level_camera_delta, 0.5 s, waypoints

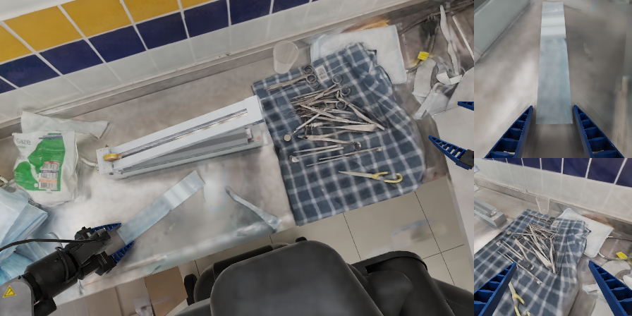R 460 669 205, -61 55 57, 68 -1 73, 101. L -304 882 -43, 56 70 44, 62 0 -78, 56. Camera 892, 0 98 19, 100 0 0

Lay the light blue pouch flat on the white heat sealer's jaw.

L502484500499500500482
